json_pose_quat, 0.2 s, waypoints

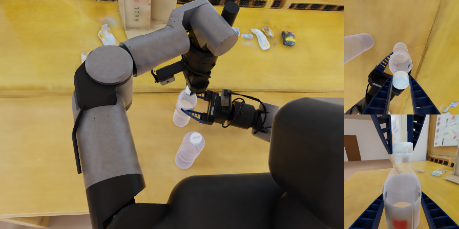R 436 36 150, 26 96 1, 96 -26 1, 61. L 436 37 240, 1 0 -100, 97 25 1, 30. Camera 0 206 958, 43 -13 -89, -6 -99 12
{"right": {"position": [0.436, 0.036, 0.150], "rotation": [0.429, -0.559, -0.428, -0.566], "gripper": 0.061}, "left": {"position": [0.436, 0.037, 0.240], "rotation": [0.003, 0.611, 0.792, 0.002], "gripper": 0.030}}

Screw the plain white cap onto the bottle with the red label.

{"right": {"position": [0.436, 0.035, 0.147], "rotation": [0.428, -0.560, -0.429, -0.565], "gripper": 0.020}, "left": {"position": [0.435, 0.035, 0.230], "rotation": [0.002, 0.617, 0.787, 0.001], "gripper": 0.000}}
